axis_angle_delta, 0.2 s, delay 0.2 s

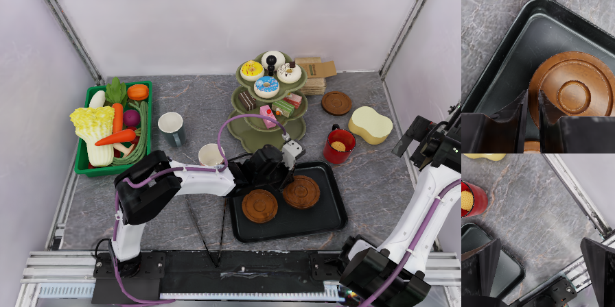R 206 -455 253, 54 -38 -75, -58 -81 -1, 92. L 252 -161 72, 42 -73 -54, -80 -58 16, 11. Camera -167 -26 940, 50 5 -86, 2 -100 -5

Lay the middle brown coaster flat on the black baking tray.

right position: 0.0 0.0 0.0; gripper: 9.3
left position: -0.7 -2.2 0.4; rotation: -0.27 -0.29 -0.92 4.1; gripper: 0.0
